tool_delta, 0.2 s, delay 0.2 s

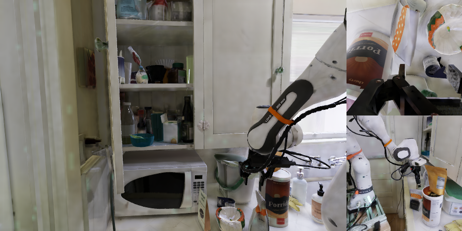R 344 359 742, 1 97 24, -100 -2 9, 62. Camera 576, 0 8 100, 100 1 0

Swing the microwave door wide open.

R504568490500494496499
